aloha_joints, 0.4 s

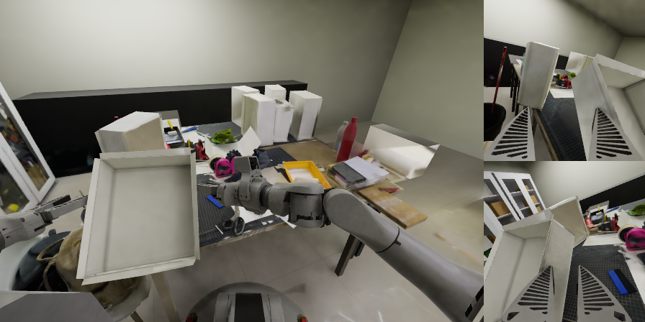R joints -68 -37 -38 -129 74 -36 -22, 260 147 213, 57 75 -32, 65 -66 -39, 44. L joints 125 28 -54 -114 -51 31 -41, 200 496 212, 94 -26 -23, -20 -95 25, 112. Base. Camera -235 23 590, 87 1 -50, 1 -100 0
[2.182, 0.491, -0.941, -1.990, -0.890, 0.537, -0.709, 0.94, -1.179, -0.638, -0.665, -2.246, 1.291, -0.624, -0.387, 0.37, 0.000, 0.000, 0.000]

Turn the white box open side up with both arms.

[2.089, 0.667, -0.894, -1.912, -0.951, 0.750, -0.597, 0.95, -1.023, -0.518, -0.670, -2.045, 1.431, -0.759, -0.467, 0.37, 0.000, 0.000, 0.000]
